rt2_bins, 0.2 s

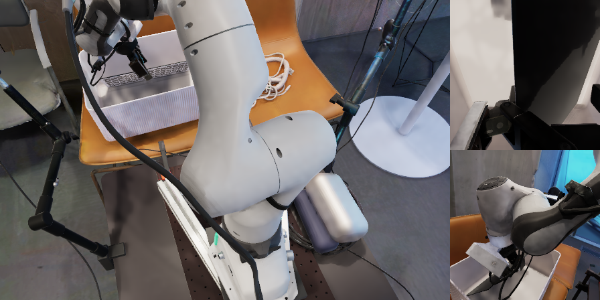R 650 140 119, 1 -34 -94, 100 6 -1, 80. Camera -288 136 940, 56 -15 -81, -27 -96 0

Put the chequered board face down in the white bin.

0 119 128 117 132 128 127 22
